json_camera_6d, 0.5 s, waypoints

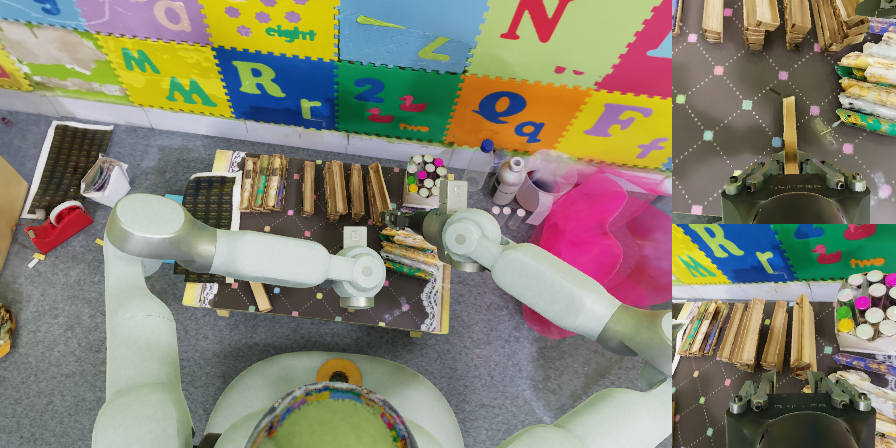R 117 -20 1241, -40 -14 91, 92 0 40, 38. L 34 126 1269, 0 14 99, 100 1 0, 15. Camera 1249, 1 -39 -92
{"right": {"position": [0.117, -0.020, 1.241], "rotation": [0.058, -0.991, -0.123, 0.915, 0.003, 0.403], "gripper": 0.038}, "left": {"position": [0.034, 0.126, 1.269], "rotation": [0.013, -0.990, 0.143, 1.000, 0.013, -0.001], "gripper": 0.015}}

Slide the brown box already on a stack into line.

{"right": {"position": [0.018, -0.091, 1.284], "rotation": [0.039, -0.999, -0.038, 0.971, 0.029, 0.237], "gripper": 0.039}, "left": {"position": [0.019, 0.102, 1.204], "rotation": [-0.216, -0.972, -0.089, 0.937, -0.181, -0.298], "gripper": 0.012}}
